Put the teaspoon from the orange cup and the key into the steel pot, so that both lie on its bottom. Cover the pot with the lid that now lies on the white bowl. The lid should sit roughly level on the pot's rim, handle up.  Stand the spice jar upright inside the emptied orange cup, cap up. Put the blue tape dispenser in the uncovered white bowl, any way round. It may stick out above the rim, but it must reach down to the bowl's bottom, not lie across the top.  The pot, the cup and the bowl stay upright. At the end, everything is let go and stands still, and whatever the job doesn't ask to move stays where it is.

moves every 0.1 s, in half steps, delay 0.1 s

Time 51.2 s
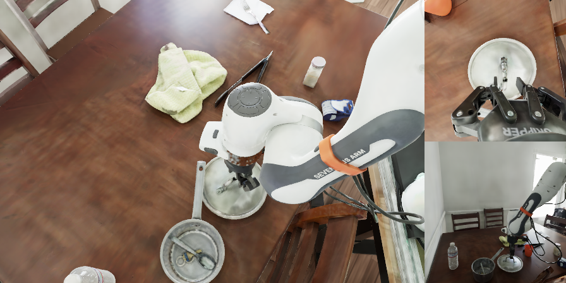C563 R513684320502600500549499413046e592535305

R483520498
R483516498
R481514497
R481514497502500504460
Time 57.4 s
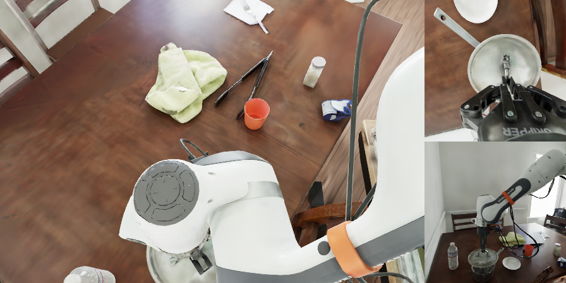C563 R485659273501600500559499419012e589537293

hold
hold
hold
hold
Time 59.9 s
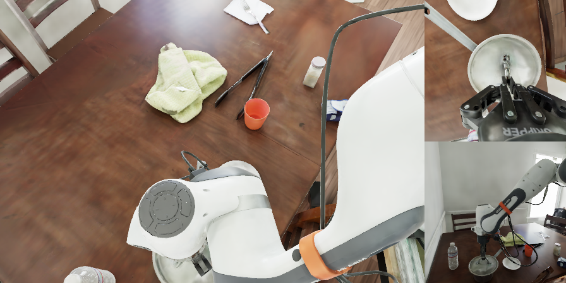C563 R485673273503600501559499419012e582543293

R497514503
R497512503
R499510504500500506528
R499510504500500506528
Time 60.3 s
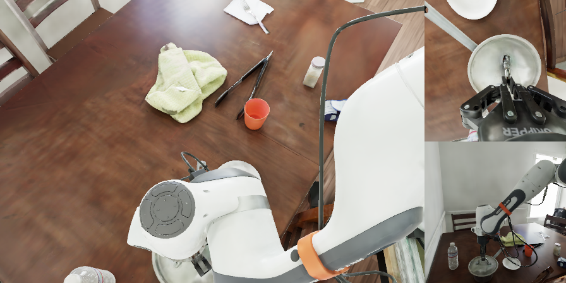C563 R485674273503600500559499419013e581543293

R499510504499502504527
R502510504500502503518
R505512504500502503509
R505510504
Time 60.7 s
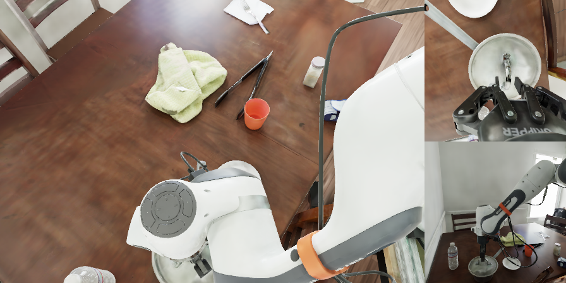C563 R484674273501600500559500419040e581543293

R506506502
R503502500
hold
R500496497
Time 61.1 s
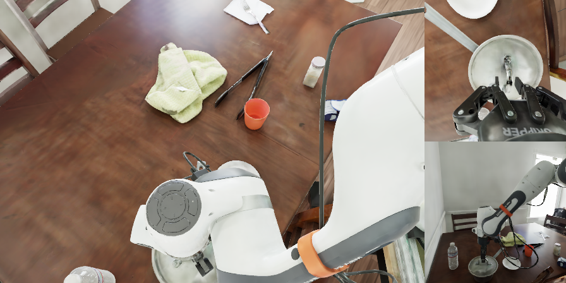C563 R485676274501600500559500419040e581543293

R500496497
R500496497
hold
hold
hold
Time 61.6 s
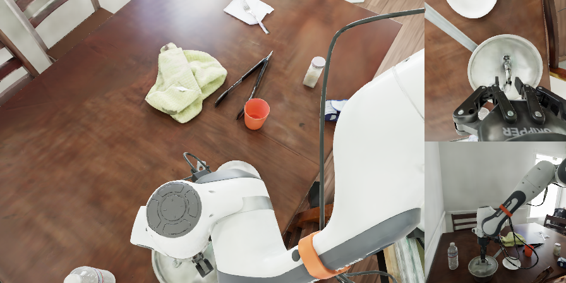C563 R485676273500600500559500419040e581543293

hold
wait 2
R500464500
R502434501
R513408516500504497534
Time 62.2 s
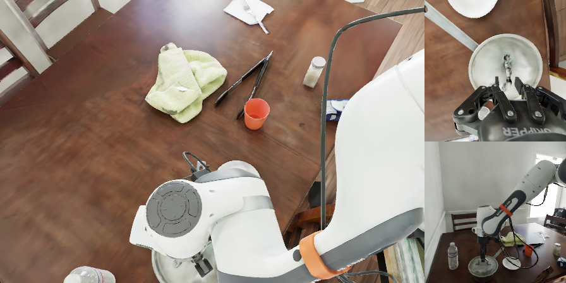C563 R484674273499600500559501419040e582542293

R529394530500510497534
R545420552498514496531
R563454568498516496522
R577488576497518495512
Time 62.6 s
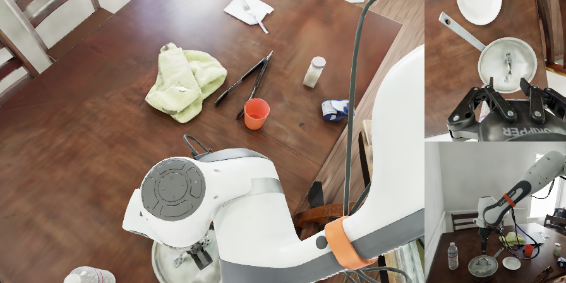C563 R485660278498600502556503417066e589537294

R581506580495518493500
R579510576495518496500
R574508574496518499500
R569506573494516500500
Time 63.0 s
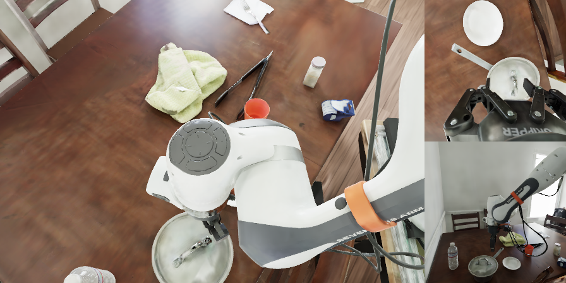C563 R494660291501600503548502412074e596533297

R568502571494516500500
R568502571494516500500
R566500573496516502500
R565502572495514503500
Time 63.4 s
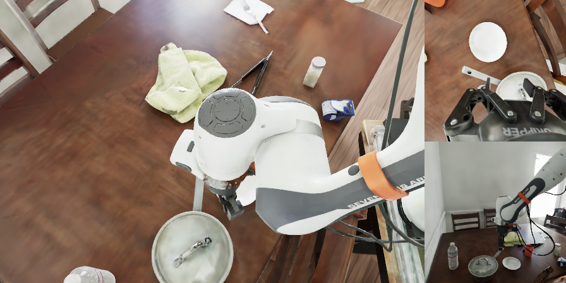C563 R503661302502600503539502408074e601530299

R565502572495514503500
R565502572495514503500
R564500573496514502500
R562500572496512502500
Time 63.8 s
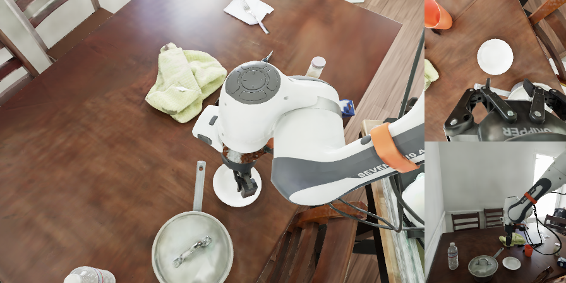C563 R512662314502600502531502405074e607527302

R561500571495512503500
R559500572496512505500
R559500572496514505500
R561500573496514505500
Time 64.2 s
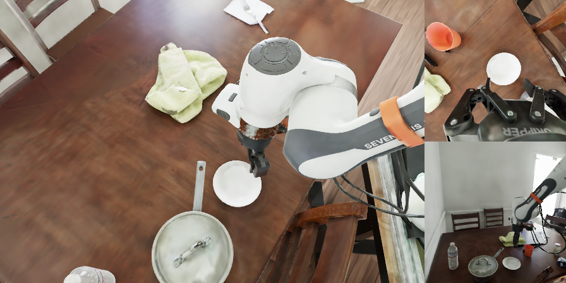C563 R520662326502600502523501403074e611526304

R561500573497512503500
R558500574497512503500
R557500575497512503500
R557500575497512503500
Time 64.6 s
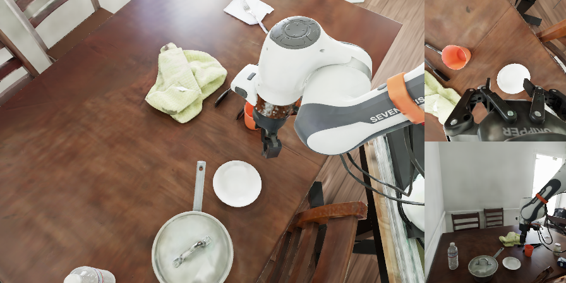C563 R529663338502600502514501401074e615525305

R555500577497512503500
R555500577497512503500
R555500577499512504500
R555500577499512504500
